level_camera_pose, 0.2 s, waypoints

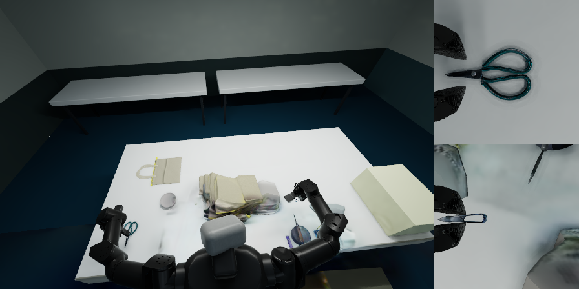R 598 1240 570, 29 95 13, -44 0 90, 11. L -694 1287 331, 0 100 -5, 100 1 2, 42. Camera 1349, -2 73 68, 100 3 0
R649810392529595513456500590011 L326822333500600495600501502042

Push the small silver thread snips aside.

R650813391526596511462500593000 L326822333500600495600500502042
